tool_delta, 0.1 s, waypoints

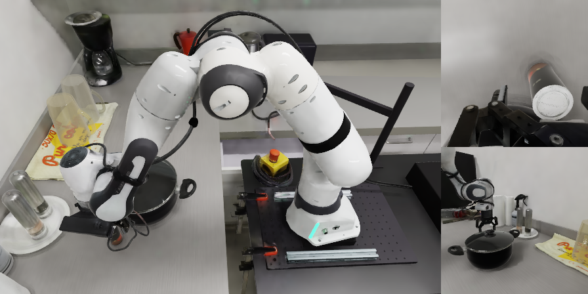R -343 859 509, 3 100 0, -99 3 15, 88. Camera 929, 0 70 72, 100 0 0

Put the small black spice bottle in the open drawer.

R500505506497500498499
